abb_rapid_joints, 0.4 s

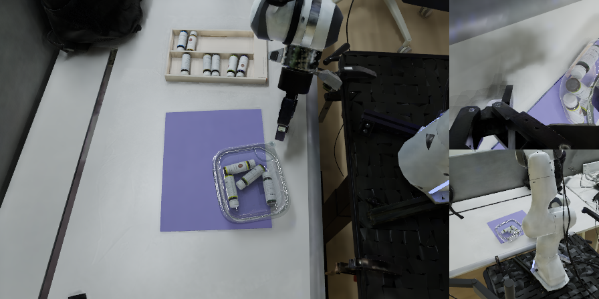R joints -5 32 -28 -143 71 119 -84, 329 -82 40, 14 69 -71, 20 69 70, 81. Camera 436 378 842, 3 -46 -89, -100 -7 0
MoveAbsJ [-5.0,31.7,-27.7,-143.5,71.4,118.7,-84.1], vmax, fine, tool0;
g_MoveTo 81.3;

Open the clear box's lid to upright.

MoveAbsJ [-6.8,34.5,-26.2,-141.7,74.8,117.3,-87.5], vmax, fine, tool0;
g_MoveTo 82.0;
